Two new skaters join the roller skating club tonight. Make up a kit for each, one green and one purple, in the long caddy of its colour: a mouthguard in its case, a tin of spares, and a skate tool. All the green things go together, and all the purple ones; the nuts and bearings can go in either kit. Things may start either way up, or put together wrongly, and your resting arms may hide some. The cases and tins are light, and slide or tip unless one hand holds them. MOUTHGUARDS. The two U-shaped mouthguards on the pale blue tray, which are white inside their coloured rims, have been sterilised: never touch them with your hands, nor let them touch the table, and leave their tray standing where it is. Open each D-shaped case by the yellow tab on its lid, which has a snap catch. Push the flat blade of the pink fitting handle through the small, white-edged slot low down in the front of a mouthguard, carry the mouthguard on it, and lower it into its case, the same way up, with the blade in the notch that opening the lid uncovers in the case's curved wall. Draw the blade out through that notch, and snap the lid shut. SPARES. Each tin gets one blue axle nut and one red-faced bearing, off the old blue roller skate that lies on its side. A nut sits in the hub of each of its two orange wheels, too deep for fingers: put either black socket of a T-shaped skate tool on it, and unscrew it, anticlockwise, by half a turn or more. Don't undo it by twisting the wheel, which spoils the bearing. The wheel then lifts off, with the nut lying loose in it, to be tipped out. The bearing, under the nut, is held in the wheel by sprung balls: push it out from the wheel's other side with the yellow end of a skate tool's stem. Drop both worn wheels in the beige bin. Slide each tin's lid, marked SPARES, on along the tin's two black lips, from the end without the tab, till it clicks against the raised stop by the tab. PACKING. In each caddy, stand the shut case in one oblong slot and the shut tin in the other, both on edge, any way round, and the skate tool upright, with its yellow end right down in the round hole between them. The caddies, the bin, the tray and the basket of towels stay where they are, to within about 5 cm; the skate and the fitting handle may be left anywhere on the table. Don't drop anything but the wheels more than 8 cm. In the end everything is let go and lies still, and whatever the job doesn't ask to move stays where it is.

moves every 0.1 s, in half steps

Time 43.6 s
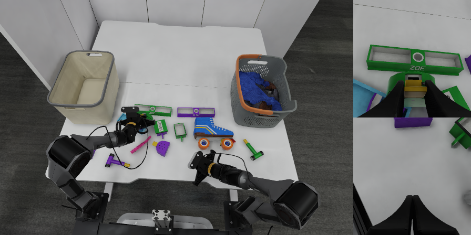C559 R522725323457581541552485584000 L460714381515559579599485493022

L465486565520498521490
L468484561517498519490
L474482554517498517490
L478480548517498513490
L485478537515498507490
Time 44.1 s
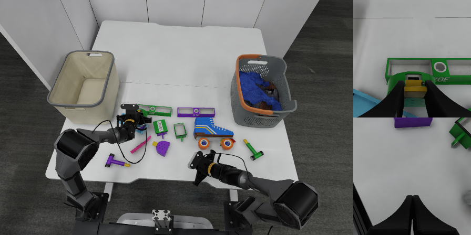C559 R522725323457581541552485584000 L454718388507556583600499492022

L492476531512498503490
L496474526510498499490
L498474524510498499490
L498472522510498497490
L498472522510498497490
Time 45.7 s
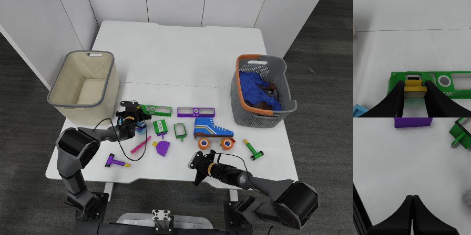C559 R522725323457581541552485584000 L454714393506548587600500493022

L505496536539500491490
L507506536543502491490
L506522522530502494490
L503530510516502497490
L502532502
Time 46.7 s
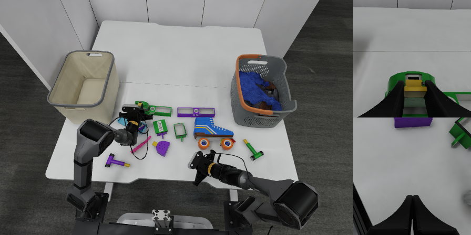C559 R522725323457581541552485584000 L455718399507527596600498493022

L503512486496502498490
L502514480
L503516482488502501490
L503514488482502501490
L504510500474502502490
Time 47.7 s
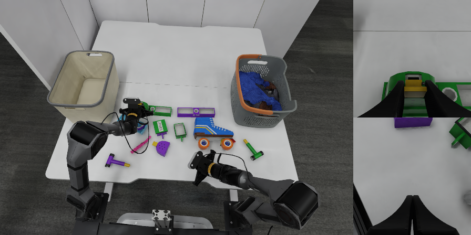C559 R522725323457581541552485584000 L455721400507550586600498493022

L501524508482502501490
L502524504486502501490
L502522500488502501490
L502522496492500501490
L502518496494500500490
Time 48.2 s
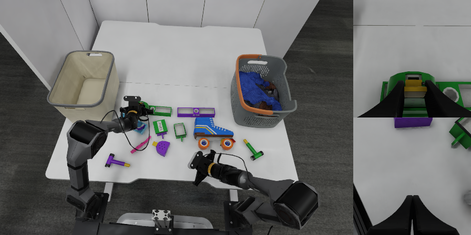C559 R522725323457581541552485584000 L455722402507556583600497493022

L500516496
L500512498
L500512498
L502510496
L502508496
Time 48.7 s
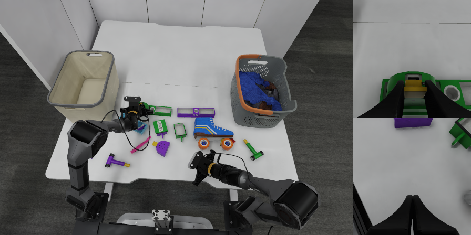C559 R522725323457581541552485584000 L455723402507556582600497493022

L500506498
hold
hold
L500502498498500500520
L500502498498500500520
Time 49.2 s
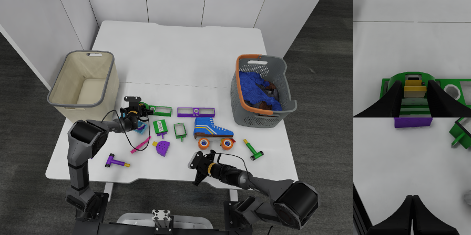C559 R522725323457581541552485584000 L455724402507557582600497493033

L500502500500500500513
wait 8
L499482490
L500464478
L503448458493500488500
L510442441484498477500
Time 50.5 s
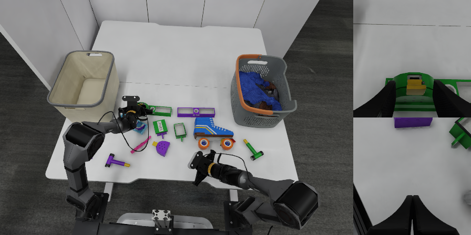C559 R522725323457581541552485584000 L454718399508557581600494495040

L522470424466490450500
L534498413451482430500
L539518407436472419500
L541522403426466417500
L541520405422462428500
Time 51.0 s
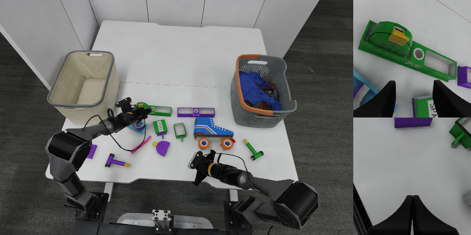C559 R522725323457581541552485584000 L461718383528575560585451522040

L529514428440472452500
L528512426435472461500
L534508421427466465500
L543508406411456467500
L540512399402450481500
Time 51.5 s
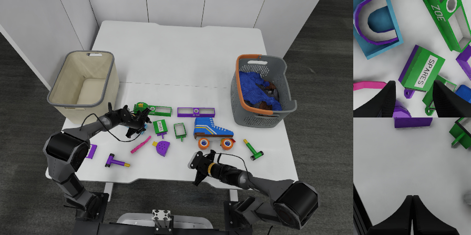C559 R522725323457581541552485584000 L467720368539588527557454568040

L542518391397450494500
L535518401410458507500
L526514414427468514500
L514508445455482511500
L505504465477494508500
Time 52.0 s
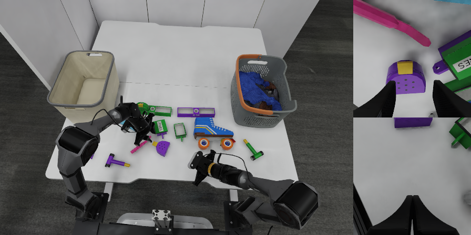C559 R522725323457581541552485584000 L473723354533594492535496594040

L500502480490500503500
L503500486494502500500
L503500488
L503500488
L503500490
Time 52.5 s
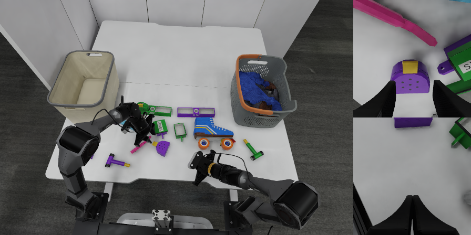C559 R522725323457581541552485584000 L473723353533594489535499594040

L503500492
L502500496
hold
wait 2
L504514498
L506530498
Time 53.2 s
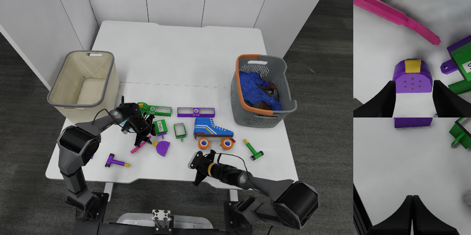C559 R522725323457581541552485584000 L473724352532594488535500594040

L508552497
L510568497
L508562499
L506548500
L502532500
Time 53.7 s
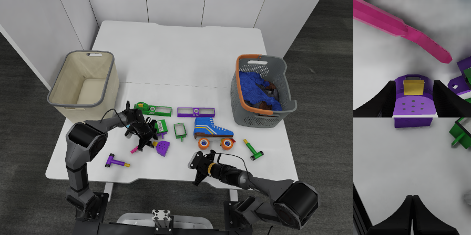C559 R522725323457581541552485584000 L475735351533594488535500594040

L502524498
L500516498
L498510500
L498506500500500502470
L498506500500500502470
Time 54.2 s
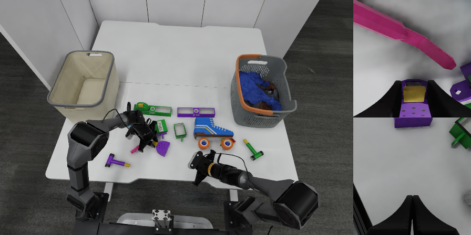C559 R522725323457581541552485584000 L475736351533594488535500594024

L498504500500500502484
L498504500502500502490
L498504500502500502490
L498504500502500502490
L498504498
L496502498
L498502498
L498502498
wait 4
R477496514503492508540 L498490498
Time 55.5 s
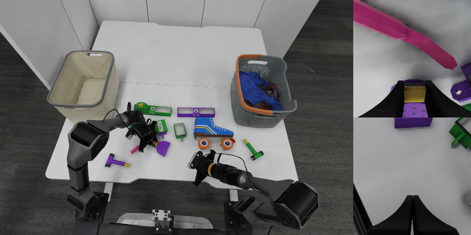C559 R522725323457580541551485585006 L476737351532594488535500594021

R454494526505482514540 L498480498
R415484547508468527540 L485470487500488500490
R388472563509458539540 L472462480500472498490
R375472570506450548540 L461470467500454496490
R373478568502444550534 L455482463502440496490
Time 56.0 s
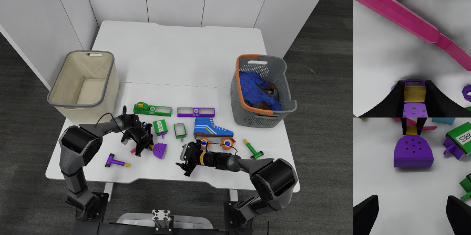C559 R504723333432567530532490594084 L470734345531595491522502598021

R386498559495444544518 L470500478502452494490
R401514550491446539506 L488510499502470494490
R434520531490460527500 L501510514504486494490
R459516517491474519500 L505510516504492494490
R483510507495486510500 L503506510502496496490
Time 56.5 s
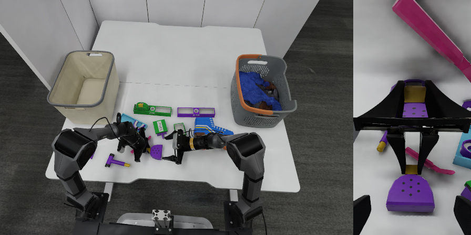C559 R487726341414551504504499600096 L467736343534594498506500600021

R492506505496494506500 L500504506
R498504504 L499502508
R500502504 L499502508
R500502506 L498502506
R500500506 L498502506
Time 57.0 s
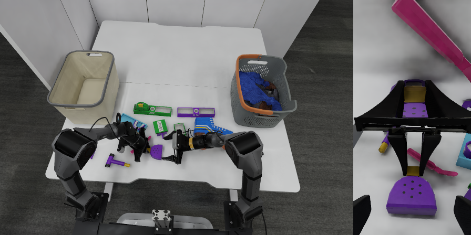C559 R487727341413550502503500600096 L468736343534594498506500600021

R500500506 L500502506
L500502506
L500502504
L500502504
L500500504
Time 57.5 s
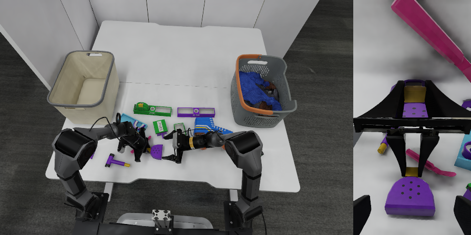C559 R487727342413549502502500600096 L468737343535594498506501600021

L500500504
R488526497500502498500
R473550494500504498500 L500500504
R467558494
R468554496
R476542500
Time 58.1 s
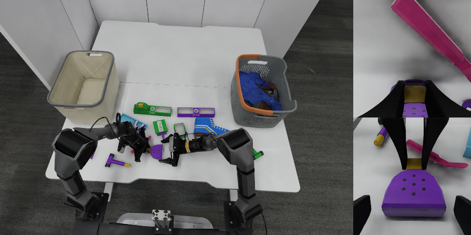C559 R483736341413550503504502600096 L468737343535594498506501600021

R480532504
R486518501
R492508501
R494502498504502500461
R496500498504502500461
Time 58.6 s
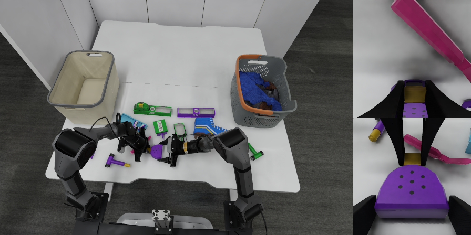C559 R481739341413550504505501600077 L468737343535594498506500600021

R496502498502500500476
R498502496502500498484
R498502496502500498485
R498502496502500498485
R498502496
R498502496
R498502496
R498502496
R498502496
R498502496
R498502496
R498502496
R498502496 L500496502500498498507
R498502496 L502492502500498496500
R498502496 L504482502499500492500
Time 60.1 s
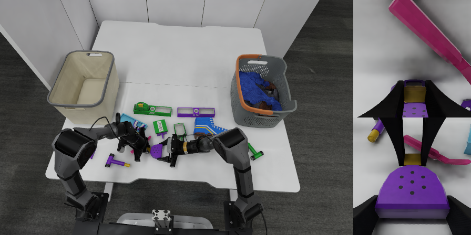C559 R481739342413549505506501600073 L467737343535594498506500600022

R498502496 L506474500497498488500
R500502496 L512462497497498482500
R502502496 L518450499496498476500
R504502496 L528436500498498472500
R504504496 L536426497498498468500
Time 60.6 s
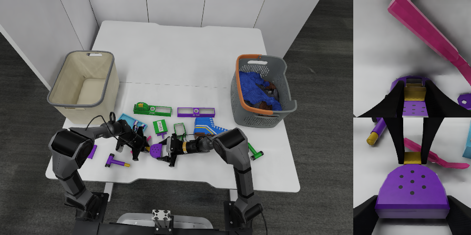C559 R480738342413549506507500600073 L467734343543590497506501600022

R504508496 L544422499499498466500
R504506498 L552422498499498466500
L556428498499498466500
L562432497497498466500
R498500496 L568436495497498464500
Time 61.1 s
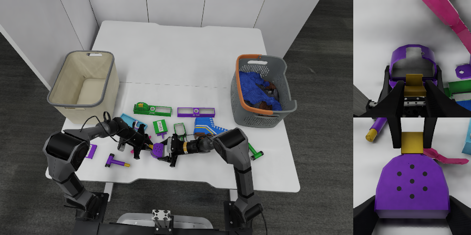C559 R481739342414550506507500600073 L473726343556583496507500600022

R496500496 L574440492495498464500
R494500496 L580448492495498464500
R494500494 L582456492496498468500
R494500494 L580468494498500474500
R494500494 L576480494497500482500
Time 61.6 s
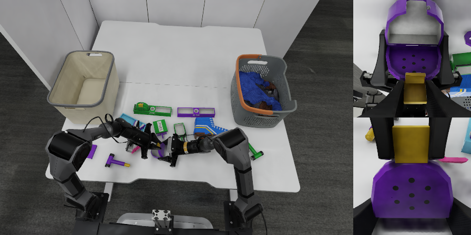C559 R481739342414550506507500600073 L485721342569572496505500600022

R494500494 L564488495499500488500
R494500496 L552494496499502492500
R494500496 L532496498
R494500496 L520494498
R494500496502496502518 L514492499498500496517
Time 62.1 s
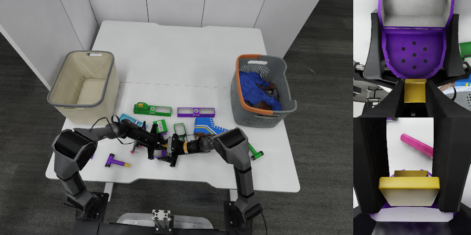C559 R481739342414550506507501600076 L491721342571570496506500600025

R496500496502496502518 L512492499498500496517
R498498500500498502512 L510490499500500496510
R503492512498504502500 L510486499
R505492514498506502500 L510486499
R503492512498506502500 L508488499
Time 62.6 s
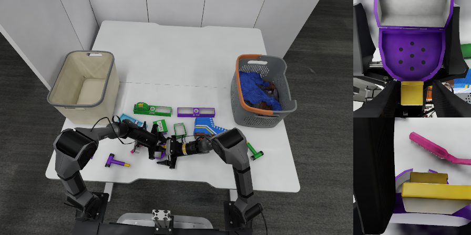C559 R480740340414551503503499600090 L492722342571570496504501600038

R503492510 L506490498
R503492510 L504492496
R503494508 L504492496
R500494506 L502494498
R498494504 L500494500
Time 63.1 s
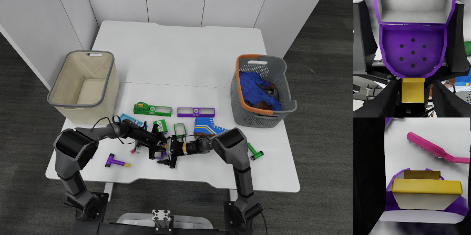C559 R480740340414551504504500600090 L492721342572569496505501600038

R498496502 L500496500
hold
hold
hold
hold
R520490498 L484486501
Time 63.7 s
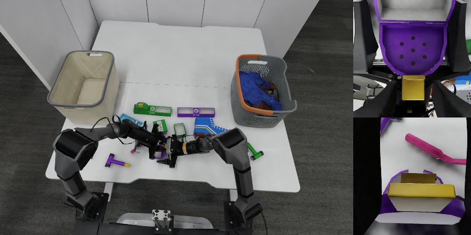C559 R480739341414550505505500600090 L492720342572569496505501600038

R542478497 L470474502
R558474494 L452472504515512507500
R565476489 L440480505529522512500
R545488487 L442500502552542520500
R523498486 L446518502566556525500
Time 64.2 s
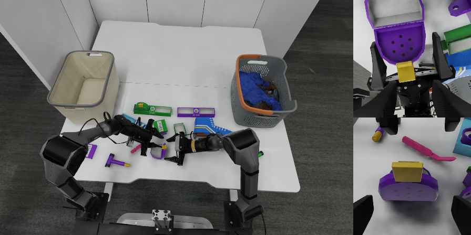C559 R490733342413549506506498600090 L484714344569572500520482596038

R509504487 L448530504574568528500
R505506488 L449532510579570532500
R505506488 L449532512579574532500
R505508488 L447530514577574534500
R503506492 L449530514573578537500
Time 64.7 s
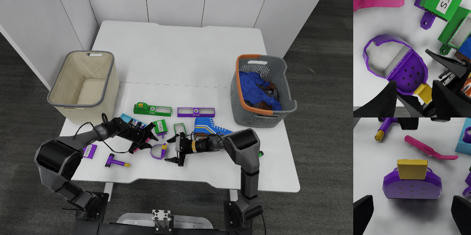C559 R490733341413550505505499600090 L476718345557582508567449554038

R502504496 L449530514571580539500
L449530514569582539500
L447528516567584541500
L447526516563584543500
L445526516561584543500
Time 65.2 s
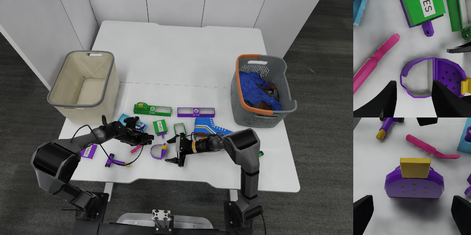C559 R490733341413550504505500600090 L467722347543588518590459483038

L445526516560586546500
L447526516558588546500
L453520516547574541500
L459516515539562535500
L473512510524536522500
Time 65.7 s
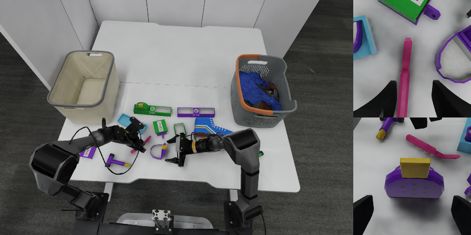C559 R490733341413550504505500600090 L460726349533591526571494430038

L483508507513518513500
L488506505506506506500
L488506503
L490506503
L490506503
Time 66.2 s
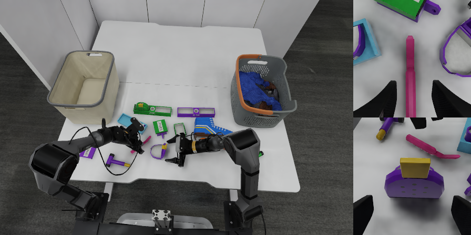C559 R490733341413550504505500600090 L458726350532591528567499426038

L494504502
L496502502
hold
hold
hold
L502516502
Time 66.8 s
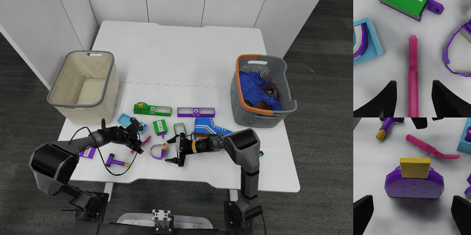C559 R490733341413550504505500600090 L458727350532590529568500426038

L506530504
L510552505
L513568507
L512562505
L510548503
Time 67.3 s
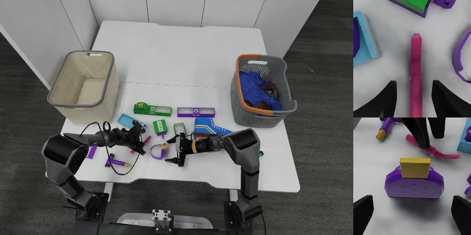C559 R490733341413550504505500600090 L459736352531590530568500427038

L508534499
L508526497
L508518493
L508512493
L505508492
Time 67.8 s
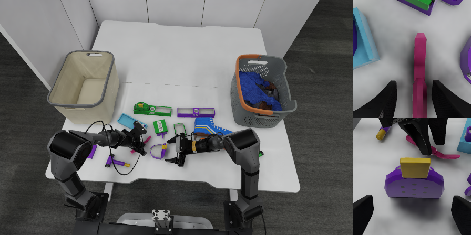C559 R490733341413550504505500600090 L459739353531590531569502427038

L505508492
L505508492
L505508492
L506506494
L504504496
L504502498
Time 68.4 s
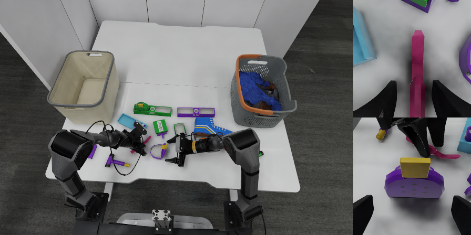C559 R490733341413550504505500600090 L459740353530590530568501427038

hold
hold
hold
hold
L502498500498502500469
L500498500500502500469
